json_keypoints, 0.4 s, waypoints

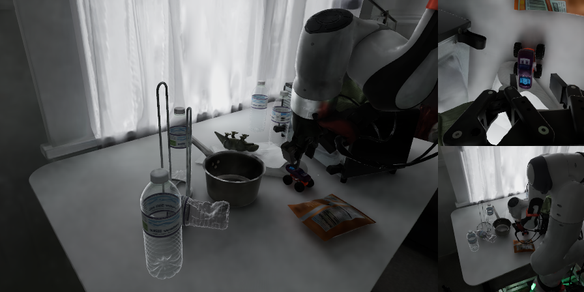R 444 -57 96, 20 -34 -92, 9 94 -33, 48. Camera 120 491 412, 69 -58 -43, -63 -77 4
{"arm": {"points": [420.5, -15.7, 205.9, 441.1, -89.1, 107.1, 447.0, -25.1, 84.3]}}

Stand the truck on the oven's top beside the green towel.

{"arm": {"points": [437.0, -39.8, 148.9, 454.1, -113.3, 49.5, 462.3, -49.5, 27.1]}}
